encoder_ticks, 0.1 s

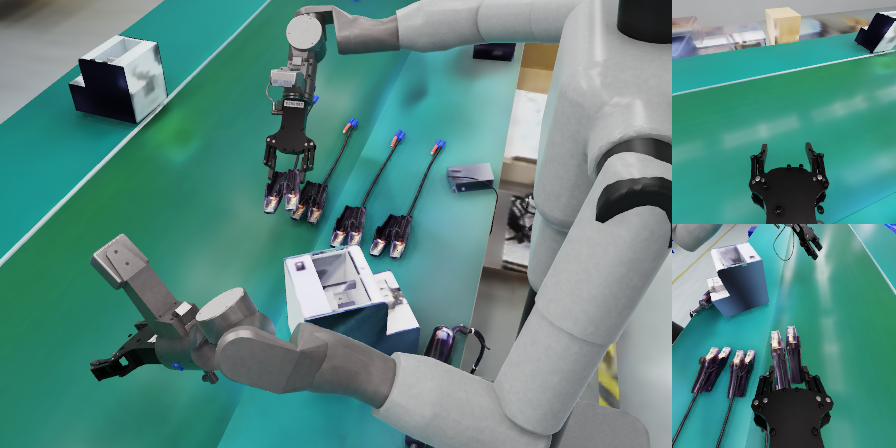R joints 66 35 -71 -55 29 0 77, 506 -108 103, -10 73 -68, 99 12 -2, 50. L joints -14 20 -11 -96 8 52 -41, 575 338 114, 79 -22 -57, -27 -96 0, 70. Camera 136 787 797, 23 -73 -64, -96 -29 0
2798,2451,1243,1426,2381,2050,2924,50,1891,2276,1924,956,2136,2643,1582,70

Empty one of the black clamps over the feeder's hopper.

2833,2444,1201,1401,2401,2043,2936,9,1891,2276,1924,956,2136,2643,1582,70
